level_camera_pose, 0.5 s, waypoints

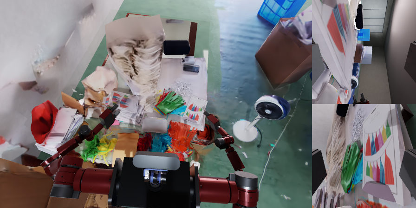R 430 1239 654, -35 37 86, 43 88 -20, 72. L -278 1148 656, 55 9 83, 5 -100 8, 78. Camera 1354, 1 85 53, 100 -2 0
R607810413465537586543588480072 L431787414555509583505400508078

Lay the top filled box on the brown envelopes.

R609804412465537586543588480078
